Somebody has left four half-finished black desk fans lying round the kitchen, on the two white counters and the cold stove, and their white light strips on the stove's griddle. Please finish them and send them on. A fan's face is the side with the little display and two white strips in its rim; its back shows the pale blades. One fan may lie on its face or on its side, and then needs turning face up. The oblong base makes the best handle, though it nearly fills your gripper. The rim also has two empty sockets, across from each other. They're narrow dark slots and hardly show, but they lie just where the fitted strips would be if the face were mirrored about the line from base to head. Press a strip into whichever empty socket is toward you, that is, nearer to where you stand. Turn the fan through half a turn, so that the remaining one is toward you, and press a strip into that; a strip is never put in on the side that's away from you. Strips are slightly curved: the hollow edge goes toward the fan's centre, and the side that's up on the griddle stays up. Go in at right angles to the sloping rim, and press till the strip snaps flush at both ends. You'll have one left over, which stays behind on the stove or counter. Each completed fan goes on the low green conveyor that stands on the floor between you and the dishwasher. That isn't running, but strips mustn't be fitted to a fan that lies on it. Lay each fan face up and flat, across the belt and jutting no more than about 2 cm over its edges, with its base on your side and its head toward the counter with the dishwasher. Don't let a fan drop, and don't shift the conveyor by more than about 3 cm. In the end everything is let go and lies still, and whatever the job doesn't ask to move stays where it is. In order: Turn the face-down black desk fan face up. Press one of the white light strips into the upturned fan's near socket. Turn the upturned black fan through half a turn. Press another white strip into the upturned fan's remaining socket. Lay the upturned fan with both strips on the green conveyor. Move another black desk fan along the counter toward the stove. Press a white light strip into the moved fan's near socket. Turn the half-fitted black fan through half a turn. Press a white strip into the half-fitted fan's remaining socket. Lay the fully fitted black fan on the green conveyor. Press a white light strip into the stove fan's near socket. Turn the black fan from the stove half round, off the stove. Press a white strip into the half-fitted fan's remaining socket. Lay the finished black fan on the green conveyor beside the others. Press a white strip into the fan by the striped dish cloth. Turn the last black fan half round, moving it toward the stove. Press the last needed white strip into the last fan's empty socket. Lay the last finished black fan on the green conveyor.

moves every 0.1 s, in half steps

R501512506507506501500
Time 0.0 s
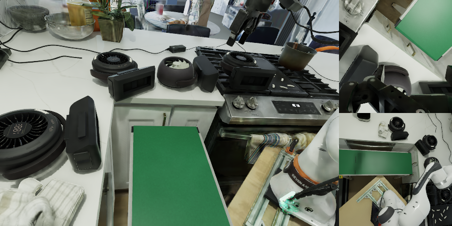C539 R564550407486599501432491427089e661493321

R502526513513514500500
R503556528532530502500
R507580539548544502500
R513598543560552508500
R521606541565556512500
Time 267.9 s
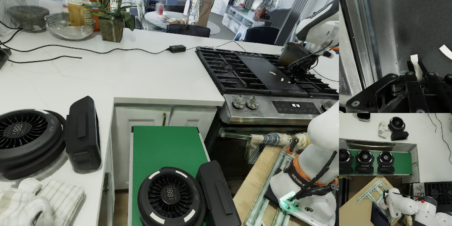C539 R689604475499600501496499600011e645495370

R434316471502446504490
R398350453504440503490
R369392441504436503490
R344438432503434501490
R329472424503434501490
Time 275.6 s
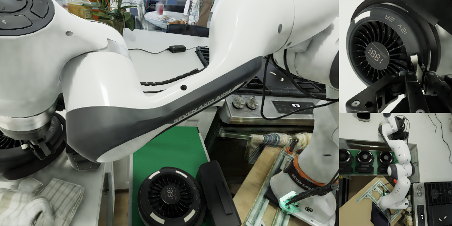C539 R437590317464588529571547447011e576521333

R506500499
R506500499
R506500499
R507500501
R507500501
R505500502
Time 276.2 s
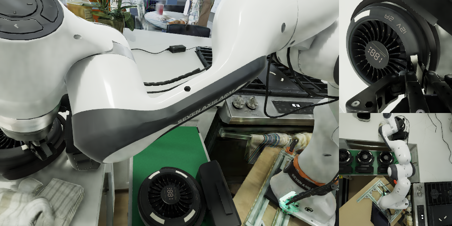C539 R438590317462588529571548448011e577520333

R504500503
hold
hold
hold
hold
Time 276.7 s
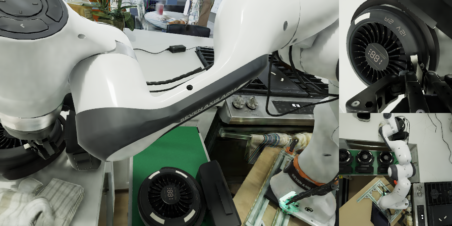C539 R438590317462588529570548448011e578519334

R498500496
R498500496
R498500496
R498500496
hold
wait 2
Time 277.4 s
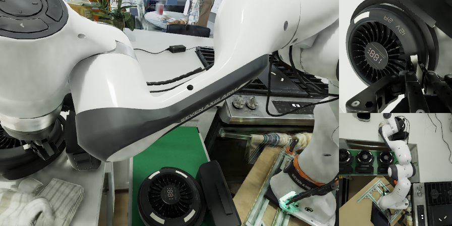C539 R439590317462588529571548448011e578519334

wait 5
R496506500
R492512502
R490516503
R488518504
R487518505
R488520506
R488524506
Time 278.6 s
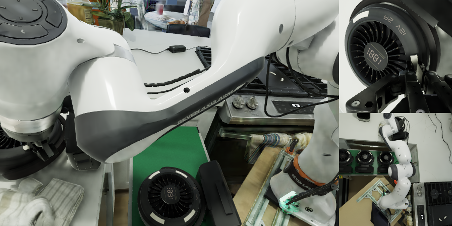C539 R438591317462588529571548448011e577520334

R488524508
R492520506
R491518505
R493516504
R493516504
R493516504
R493516504
R493516504
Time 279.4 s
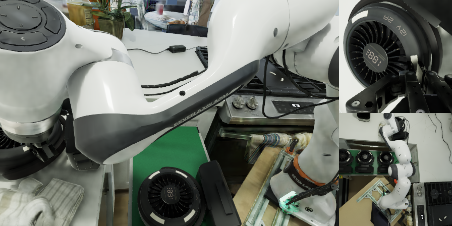C539 R437593318462588529571548448011e576521334

R495510503
R496508502
R496508502
R496508502
R495514503
R495514503
R495514503
R495514503
R495514503
R495514503
R495514503
R495514503
R495514503
R493520504
R493526504
R491532505
R500500500
hold
R502500499
R503498501
R504496500
R506496499
R508494498
R509494500
R511492499
R513492498
R515490499
R515490499
R515490499
R515490499
R515490499
R515490499
R515490499
R515490499
R515490499
R515490499
R515490499500500500514
R515488499500500500508
R515488499500500500508
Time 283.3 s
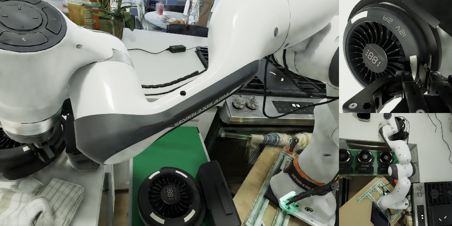C539 R437593318462588529571548448019e577520334

R513488498
R517470494
R519454488
R530436502509470478540
R542422517518442457540
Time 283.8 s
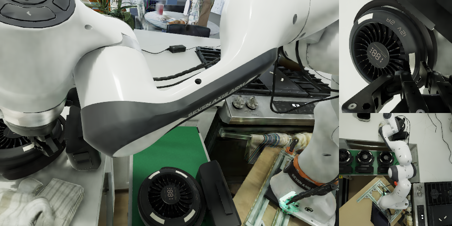C539 R441586317463588529575547454026e580517335

R563440549525414438540
R547460548517428449540
R556484570515418441540
R564504582512406435538
R574512592510392427529
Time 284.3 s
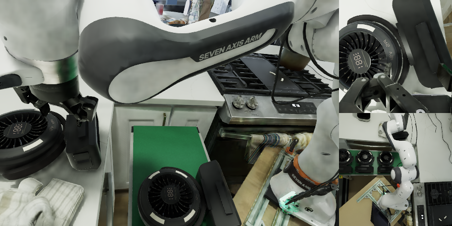C539 R454580330482594529598518503075e583513339

R550524571502418447519
R523534545497450468509
R505530515496474484500
R502524495495486489500
R495516487495490494500
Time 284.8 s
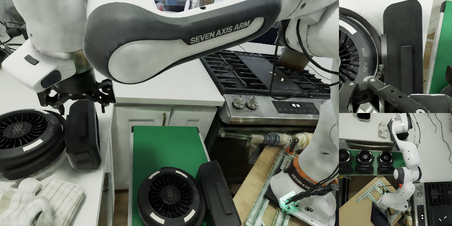C539 R460583339491596527596501529089e583513343

R492508488494492496500
R491506491494494496500
R490506494494494496500
R489506497494496496500
R490504498
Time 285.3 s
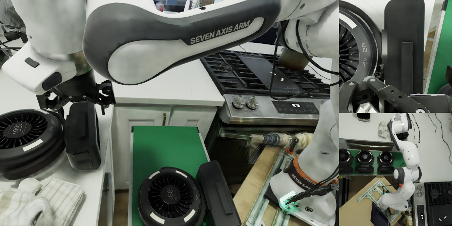C539 R460584338492596526595500532089e583514344

R490502498
R493500499
R496498497
hold
hold
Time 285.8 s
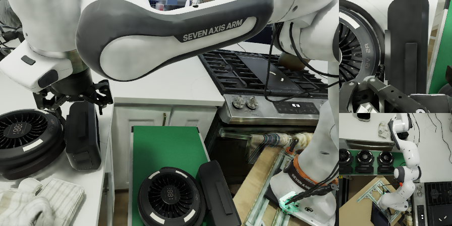C539 R458584337492597524595500532089e581515344

hold
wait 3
R496506500
R489514501
R484520504503500501500
R479524508
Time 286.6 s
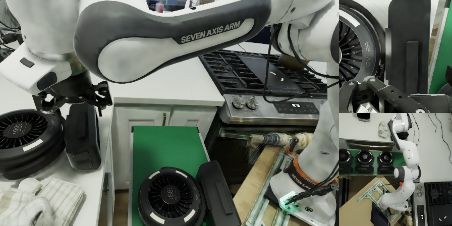C539 R458586337493597523595499532089e580516344

R480532513
R481538516505500502500
R483540520506498504500
R483538520505498506500
R485532519505498506500
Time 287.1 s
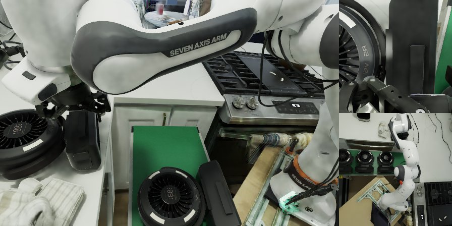C539 R457592338495597523595498532089e578519345

R489528517505498506500
R491524518505498506500
R491524518505498506500
R491520518507498505500
R491522518505500506500
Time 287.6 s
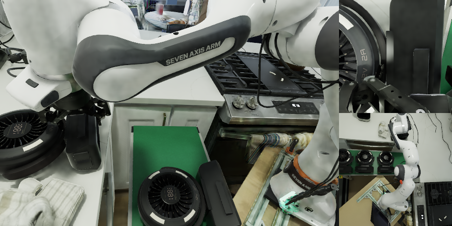C539 R456596339495597523595498532089e577520345

R491522518505500506500
R492518515505500506500
R494512514505500506500
R494508514505500506500
R493504513505500506500
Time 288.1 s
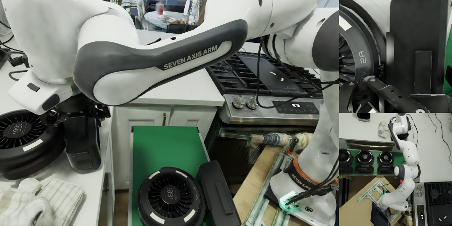C539 R456598339495597523595497532089e577520345

R494504514505500506500
R494504514505500506500
R497504511505500506500
R500502509
R503500505
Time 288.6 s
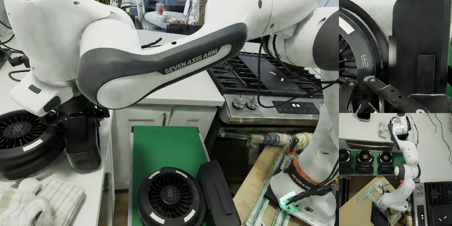C539 R455599340492597525594499533089e577520345

R503500505
R503500505
R504500503
R503498501
R504496498
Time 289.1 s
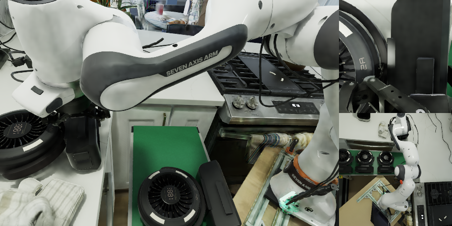C539 R455599341492596525595500532089e578519346

R504494498
R503494496
R501494497
R501496497499500498460
R501500497499500498460
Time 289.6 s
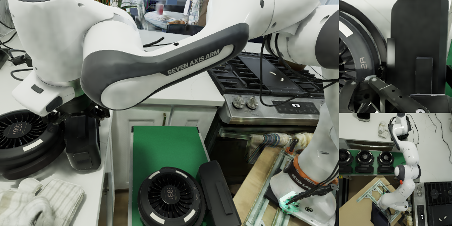C539 R455598341491596526595500532081e578519346

R502502499499500498460
R504502498499500498460
R504502498499500498460
R504502498499500498460
R504478500
R504452500
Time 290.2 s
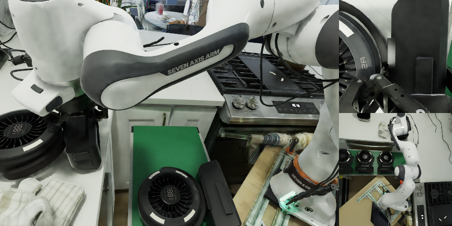C539 R455598341491596526595500532077e579519346

R524438533491530505490
R542424564485558510490
R556418597479586515490
R570420624478602518490
R581426632478610518490
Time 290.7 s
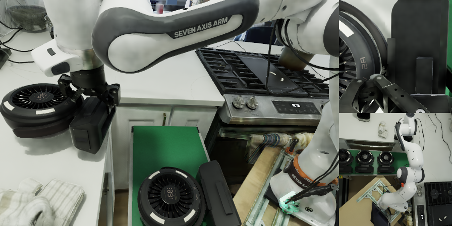C539 R463590355497598518599505490077e585513350

R585432627480614517490
R583440619480614514490
R581444614480616514490
R578456613483616511490
R576464614484616508490
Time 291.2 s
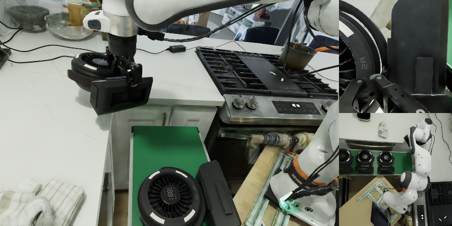C539 R479584379502600506566504425077e596505356

R575470617485616505490
R575472617486614503490
R575474617486614498490
R574472615487614496490
R572478614487614493490
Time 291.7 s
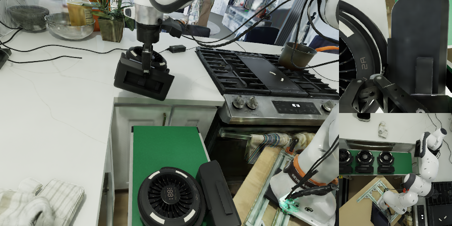C539 R495585404505600495497495400077e602502361

R569484613488614490490
R565490615489614488490
R562494617487614484490
R556498619488614481490
R549502623489614479490
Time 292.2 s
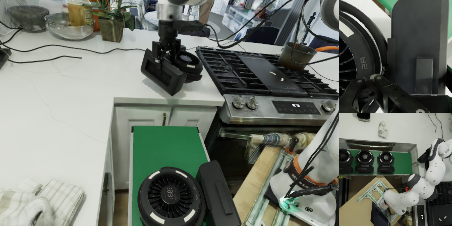C539 R512587426507598483430493429077e604504367

R538512613491602478490
R529520602492590479490
R507528566495558487490
R489532535496532493490
R477516512498514496490
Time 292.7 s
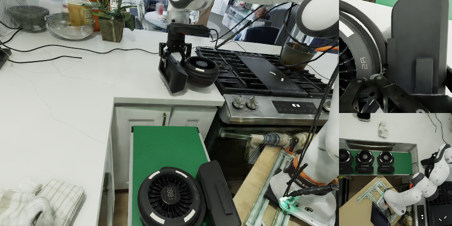C539 R521595441509596475406500467077e601510376

R471500501
R472486503
R472478503
R475478504
R477480503
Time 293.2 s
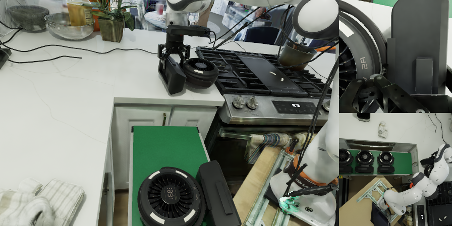C539 R519596441509596475405501469077e600511376

R480484501
R487490500
R494496501
hold
hold
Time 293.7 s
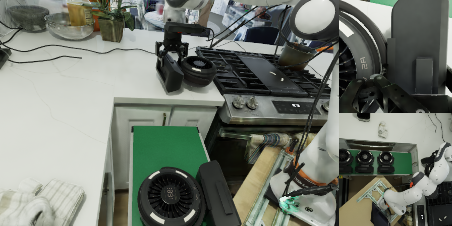C539 R517594441508597476405500469077e599512377

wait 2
R504498500
R504498500
R504498500
R503506501
R500514500
R500514500501498502490
R500520500
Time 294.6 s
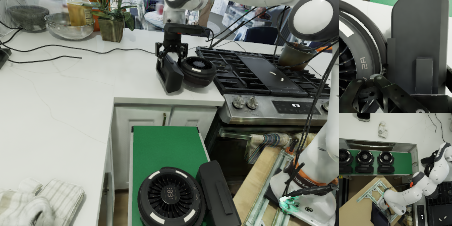C539 R517595441509596475405501469077e599512377

R498524501
R498522501
R498522501
R496524502
R496524502
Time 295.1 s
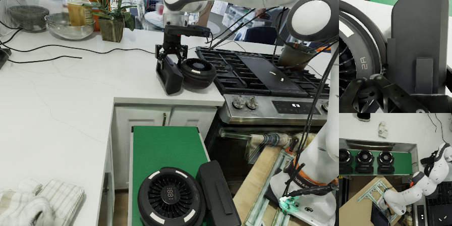C539 R517597441509596475405501469077e598513378

R496526502
R498522501
R498518501
R498514501
R498512501
R498512501
R498512501
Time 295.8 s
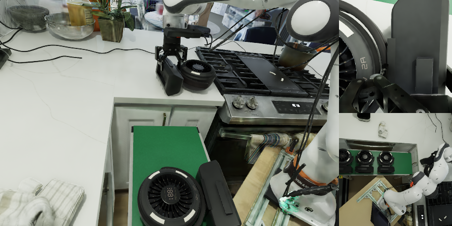C539 R517599441509596475405501469077e598513378

R498510501
R498510501
R497510499
R497510499
R496510500
